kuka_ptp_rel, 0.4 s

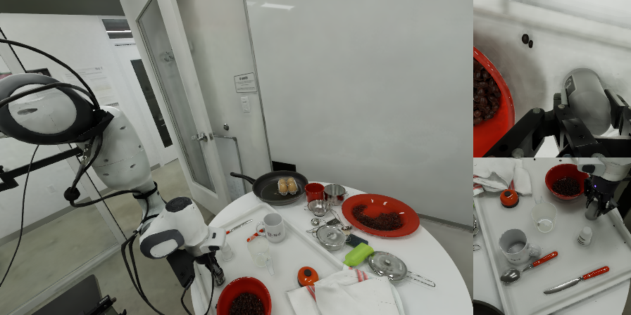R joints 4 50 2 -130 29 185 -17, 482 10 42, 9 -1 -100, 11 99 0, 41. Camera 305 -461 666, 59 71 -39, 69 -69 -21

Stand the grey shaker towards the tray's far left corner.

PTP_REL {A1 1.55, A2 -5.13, A3 -1.42, A4 -3.12, A5 0.16, A6 -2.24, A7 0.75}
GRIP(0.9)
